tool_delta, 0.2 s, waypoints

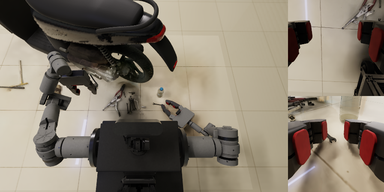R 215 1392 449, -66 32 68, 72 1 69, 51. L -432 1084 444, 1 100 -1, 100 -1 2, 106. Camera 1425, 1 93 36, 100 -1 0

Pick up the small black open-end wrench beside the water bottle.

R501499500501501500504 L500500500
